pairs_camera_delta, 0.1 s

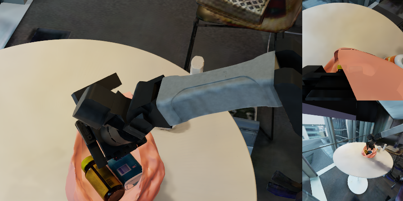R -80 112 915, -36 17 92, 81 -43 39, 60. Camera 818, 0 -67 -74

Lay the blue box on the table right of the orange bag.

position x=+16 y=+18 z=+22 rotation rx=-0.7 ry=+3.4 rz=-3.5 grip=+3
